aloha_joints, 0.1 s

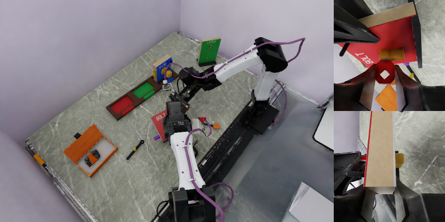R joints 40 98 55 6 -34 48, 246 58 124, 14 86 -49, 24 -51 -82, 30. L joints -42 67 51 -42 5 86, 236 119 145, 34 -42 -84, -67 51 -53, 32. Camera -47 446 939, 36 -41 -84, -75 -67 0
[-0.731, 1.172, 0.885, -0.729, 0.087, 1.509, 0.35, 0.698, 1.714, 0.957, 0.099, -0.599, 0.842, 0.33]

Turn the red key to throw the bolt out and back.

[-0.716, 1.127, 0.811, -0.676, 0.103, 1.761, 0.00, 0.690, 1.726, 0.978, 0.057, -0.622, 0.829, 0.00]
